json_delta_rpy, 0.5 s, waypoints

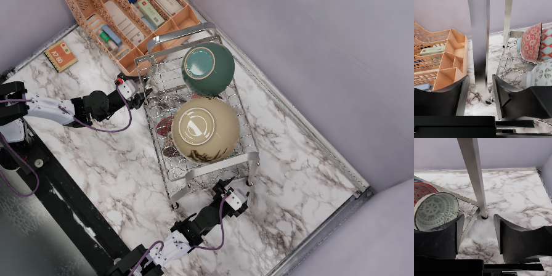R 439 -297 131, 98 7 -20, 6 -100 -5, 59. L 432 153 142, 99 -4 -11, -6 -99 -13, 49. Camera 222 -401 1592, 16 19 -97, 75 -66 0

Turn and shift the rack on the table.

{"right": {"position": {"x": 21.1, "y": -0.5, "z": 17.2}, "rotation": {"roll": -3.8, "pitch": -4.5, "yaw": 2.0}}, "left": {"position": {"x": -0.3, "y": 0.8, "z": -2.9}, "rotation": {"roll": 0.3, "pitch": 0.5, "yaw": 0.2}, "grip": 0.59}}
